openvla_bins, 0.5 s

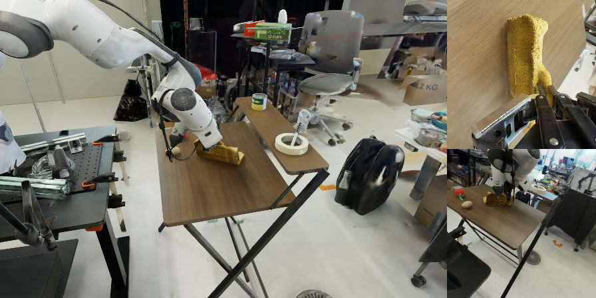R -26 -30 1117, 24 31 92, 26 -93 24, 9. Camera 670, 0 -85 -52

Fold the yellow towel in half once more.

146 98 165 67 115 148 0
